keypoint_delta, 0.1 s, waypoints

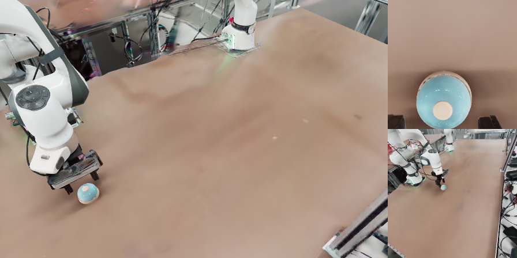R -348 744 458, 0 100 0, -81 0 -58, 62. Camera 796, 0 73 68, 100 0 0

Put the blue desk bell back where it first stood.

R504521493502500504494500500
